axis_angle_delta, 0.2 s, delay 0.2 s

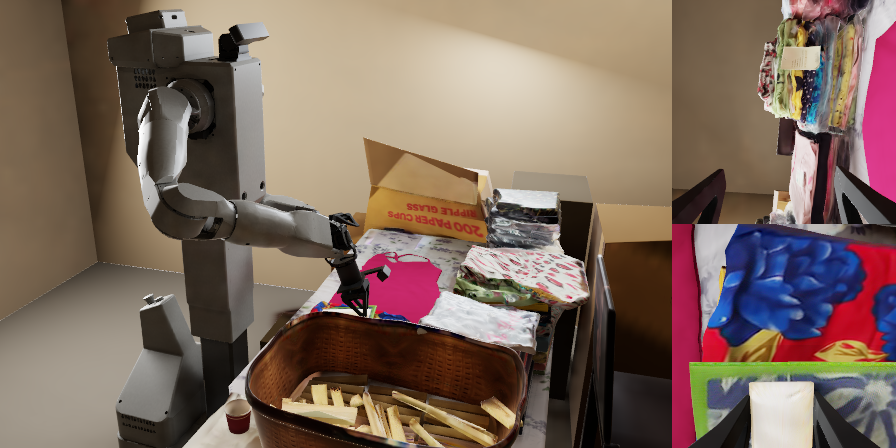R 564 -194 161, 36 5 -93, 16 -99 0, 37. L 407 171 222, 93 -38 -2, -6 -9 -99, 67. Camera 1041 -1637 961, -34 88 -34, 93 36 0

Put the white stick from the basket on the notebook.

right position: 0.0 -0.1 0.5; rotation: -0.76 0.58 -0.28 0.1; gripper: 5.0
left position: 0.2 0.1 0.2; rotation: 0.28 -0.96 0.02 0.1; gripper: 6.8
